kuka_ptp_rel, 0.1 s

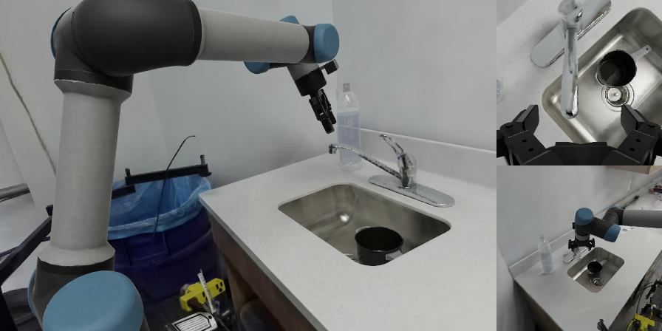R joints -165 -68 76 -108 -107 60, 650 233 205, 23 -25 -94, -73 -68 0, 85. Camera 52 -430 421, 42 85 -32, 86 -48 -15

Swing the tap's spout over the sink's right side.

PTP_REL {A1 -0.12, A2 0.11, A3 0.53, A4 -0.68, A5 0.03, A6 -0.21}
